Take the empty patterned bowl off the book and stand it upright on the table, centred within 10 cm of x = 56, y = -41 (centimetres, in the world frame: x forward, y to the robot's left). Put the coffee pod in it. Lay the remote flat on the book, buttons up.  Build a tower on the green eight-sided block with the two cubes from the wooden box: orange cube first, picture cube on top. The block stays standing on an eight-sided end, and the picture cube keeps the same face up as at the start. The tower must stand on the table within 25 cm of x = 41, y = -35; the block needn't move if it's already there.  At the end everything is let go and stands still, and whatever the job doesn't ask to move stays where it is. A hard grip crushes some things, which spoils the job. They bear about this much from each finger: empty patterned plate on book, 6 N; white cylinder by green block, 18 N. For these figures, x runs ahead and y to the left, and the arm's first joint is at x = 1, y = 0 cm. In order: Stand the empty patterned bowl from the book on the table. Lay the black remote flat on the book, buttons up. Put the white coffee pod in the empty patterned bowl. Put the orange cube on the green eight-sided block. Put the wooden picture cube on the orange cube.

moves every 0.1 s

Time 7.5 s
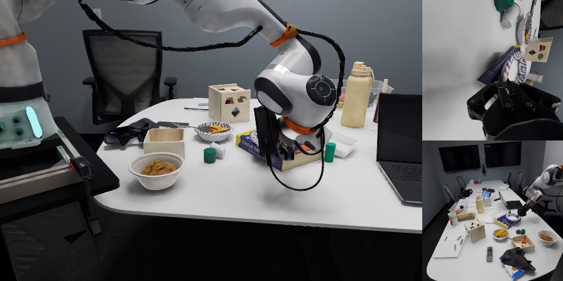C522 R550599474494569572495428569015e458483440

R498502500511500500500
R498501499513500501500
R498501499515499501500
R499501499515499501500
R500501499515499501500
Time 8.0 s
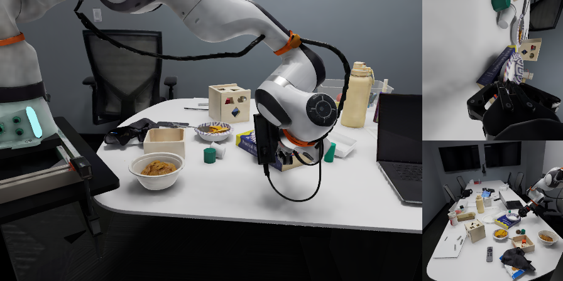C522 R549599474494558581496419558015e458488436

R500501499515499501500
R501500500512499501500
R501499500510499501500
R501494500506498501500
R501489501504498500500
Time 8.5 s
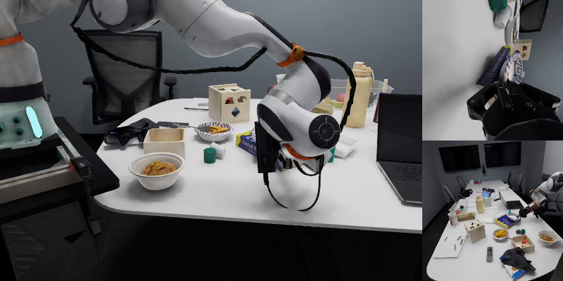C522 R549598473494548587497412548015e457495432

R501476501
R500464501
R498466499
R495473498
R492482498501500503500
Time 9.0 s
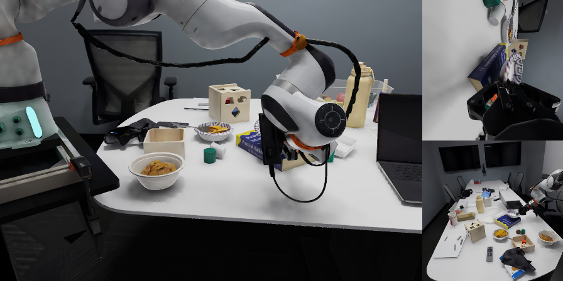C522 R552591474494548588494412547015e458492432

R489489498501500504500
R489492498501500504500
R491492498501500503500
R494493499
R497495500
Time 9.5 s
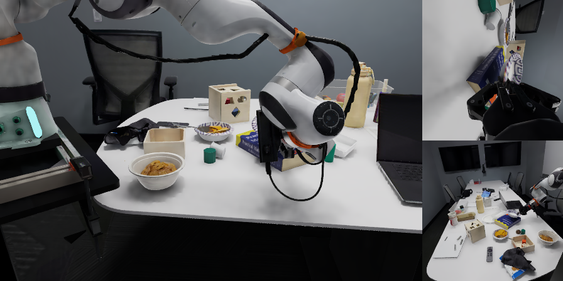C522 R549589473493547588496411546015e457489431

R499497501
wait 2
R501502500
R502503499
R502502499
R502502499
R502502499
R502502499
R502502499
R504501487497501500500
R506500474495503500500
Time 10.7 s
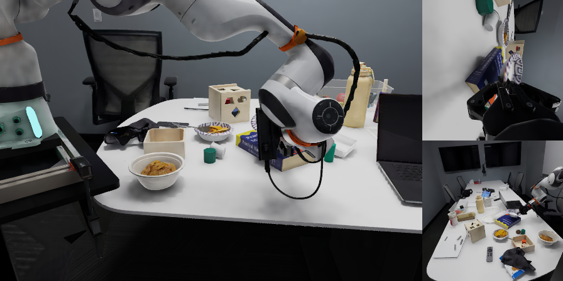C522 R549588473493547588497412547015e457487430

R508499461492505500500
R508498453490505500500
R507496450489505501500
R506495451488505501500
R505496452488505501500
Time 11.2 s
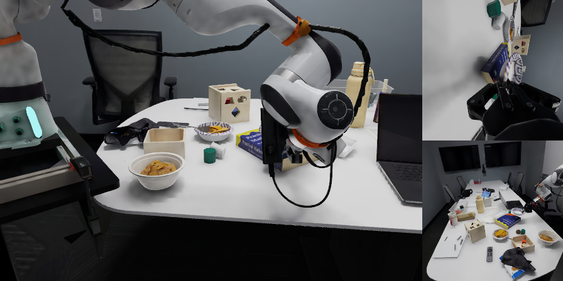C522 R552588456500555584501416555015e456485427

R505498453487505501500
R504501453487506501500
R505502454486506501500
R505505454488505502500
R505507455489504502500
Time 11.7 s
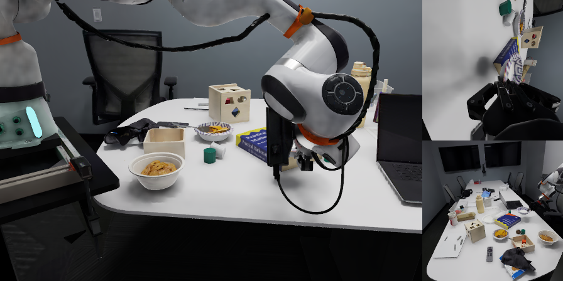C522 R555588438506565575506424565015e455483424

R507512455490504501500
R511518455489505501500
R512527458489505501500
R511533462489505501500
R509529475491503500500
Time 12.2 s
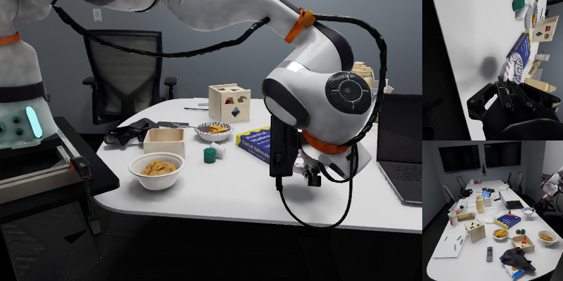C522 R557593423510573568513432572015e454486421

R508531485493502500500
R507531492494501500500
R506530495494501500500
R506528497495500500500
R504524498495500500500
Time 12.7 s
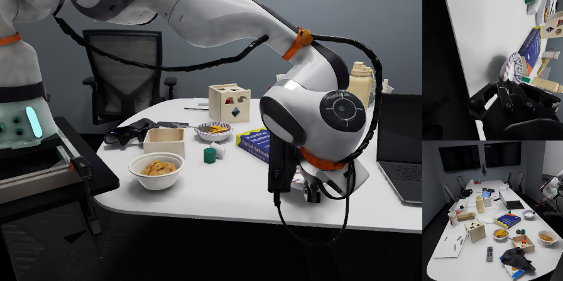C522 R557602420512575565515434574015e455492421

R503520499496499500500
R502517499496499500500
R501515500497499500500
R501515500497499500500
R501515500497499499500
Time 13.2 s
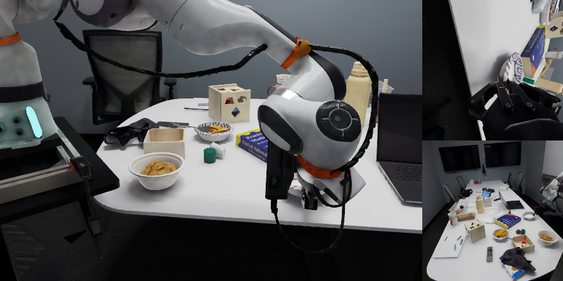C522 R556606420511576564516435574015e455495421

R501514500497499499500
R502511500497499499500
R503508501497498499500
R503506501497498499500
R503505501497498499500
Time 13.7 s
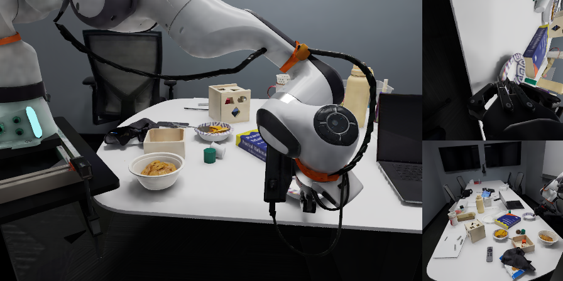C522 R556608420511576564516435575015e455496421

R503506500497498499500
R503505500
R502504500
R502503499
R501502499
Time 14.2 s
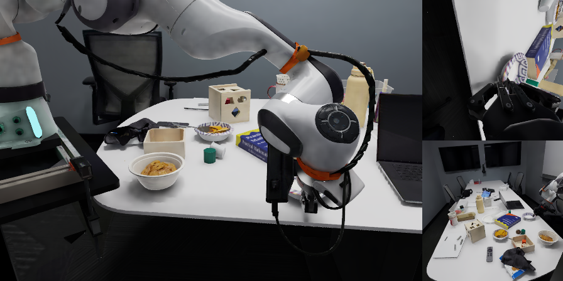C522 R557609421511578562514437577015e455497422

hold
hold
hold
hold
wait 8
R499499501501500500509
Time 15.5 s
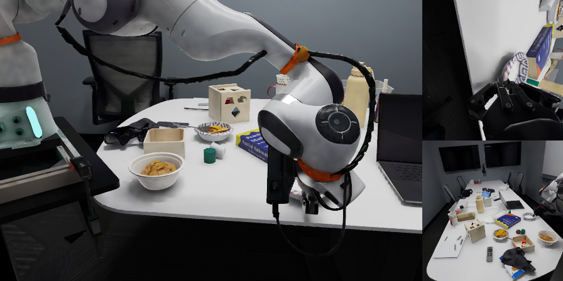C522 R557610420511578562514437577016e455498422

R499499501501500500509
R499498501501500500506
R499498501
R494489494
R490480487
R489467483
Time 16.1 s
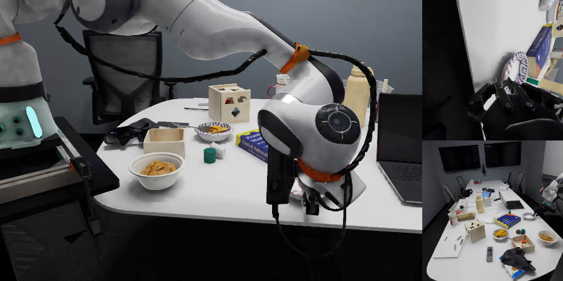C522 R557608418512578561515437577024e454496421

R488456482
R485460493500499501540
R482468506499498501540
R479478516498498502540
R477485522497498502532
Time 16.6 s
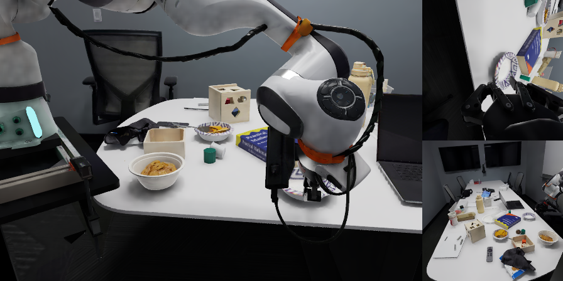C522 R555597415512577562515437576045e454486420

R478489523496499501523
R478491523495500501514
R479491523495500500505
R479490523496500500500
R479489522496501500500
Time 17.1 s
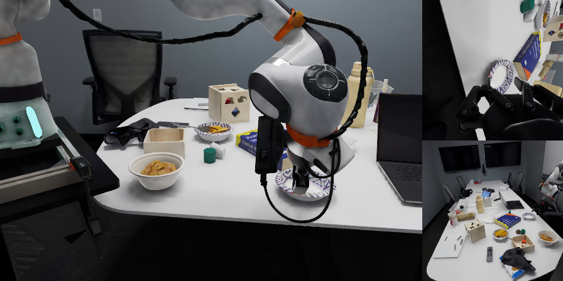C522 R550596424510580559516440578068e454475425

R480489522496501499500
R480489522496501499500
R481488522497501499500
R477487528496502499500
R474486533495503499500
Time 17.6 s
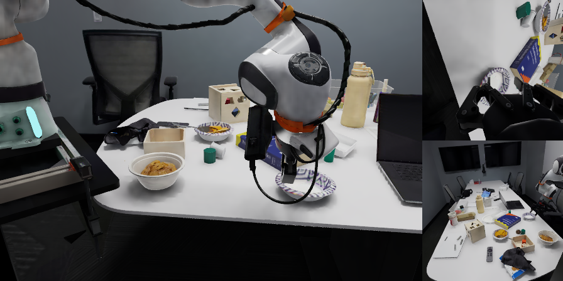C522 R545594432508583556517444581068e452466431

R470485539495503499500
R467483542494503499500
R465482541494503500500
R463482539494503500500
R463483538494504500500
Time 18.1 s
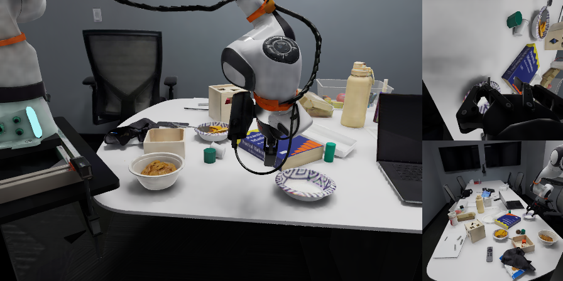C522 R537592448508586550517449584068e449454440

R463484537494505500500
R464486537494505501500
R464486537494505501500
R465487536494505501500
R465488536494505500500
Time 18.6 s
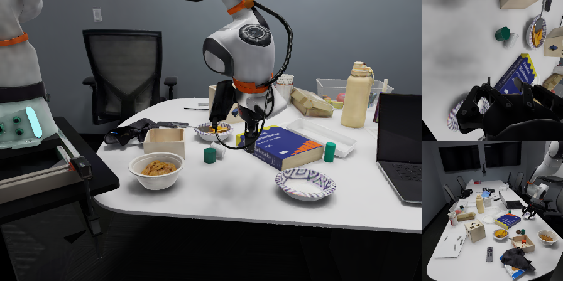C522 R527590462507589545518454587068e444446448

R465489536494505500500
R466490535494505500500
R466491535494505501500
R467492534494505501500
R467492534494505500500
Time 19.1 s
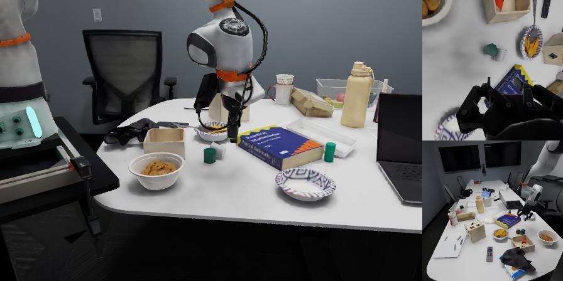C522 R516589479506592538521461590068e439440457

R468492534494505500500
R468492533494505500500
R468492533494505500500
R468492533494505500500
R469493532494505500500
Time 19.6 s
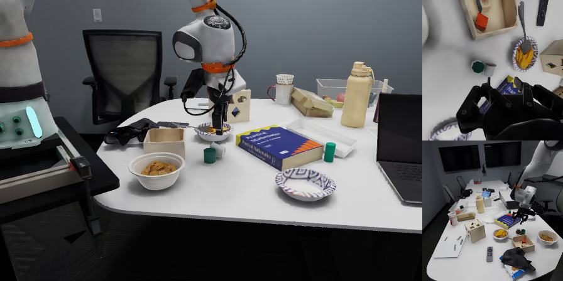C522 R506589494505594532523467592068e435437466

R469493532494505500500
R470493531493504500500
R470493531493504500500
R470493530493503500500
R471493529493503500500
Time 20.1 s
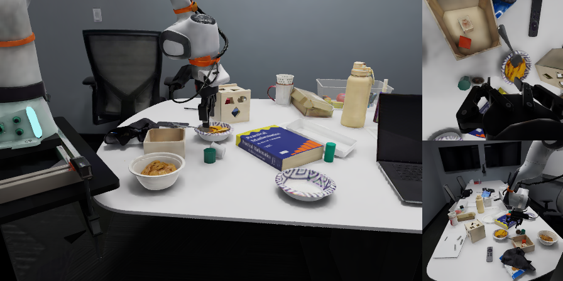C522 R496589510504596526525474593068e429436475

R472493528493503500500
R473493528493504499500
R473493528493504499500
R473493528493504499500
R473493528493503499500
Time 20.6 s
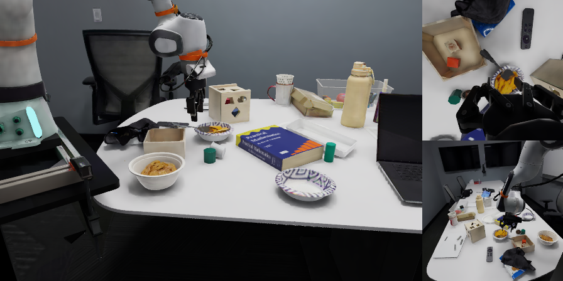C522 R486590524503598520527480594068e423436485

R474493529494503499500
R474494529494503500500
R475495529494504500500
R475496530494504501500
R476497531494503501500
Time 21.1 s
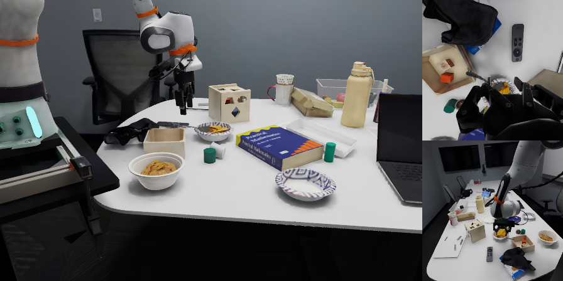C522 R475588539503599512529487595068e413435494

R477498533494503501500
R479500535494503501500
R480501536494503501500
R489502524495503501500
R491502522495503500500
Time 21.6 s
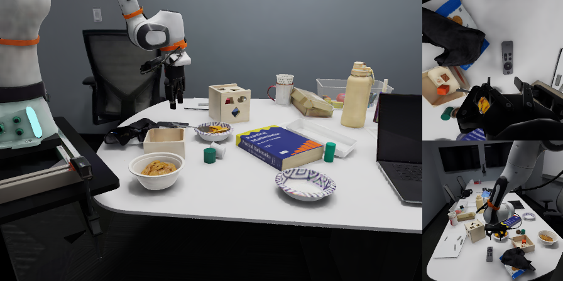C522 R465588552501600507530493595068e405437501

R493501519495503500500
R493500520495502500500
R496500515497502500500
R496500514497502500500
R498500511497502501500
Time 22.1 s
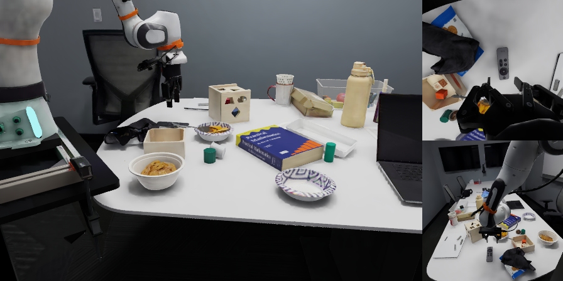C522 R461588559501600503531497595068e401439505

R498500510497502501500
R499499510497502500500
R499499509497502500500
R498499509497502500500
R498499508
